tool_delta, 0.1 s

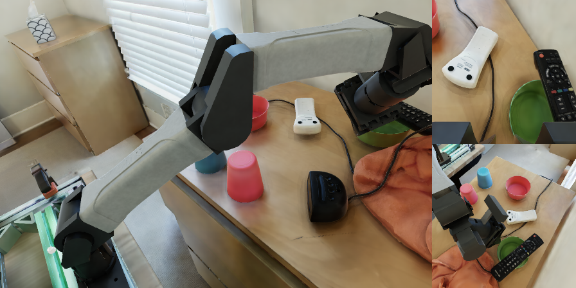R 240 400 480, 0 73 68, 95 -20 22, 24. Camera 460, -10 63 77, 99 16 0

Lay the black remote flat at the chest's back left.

R510509494497506499499
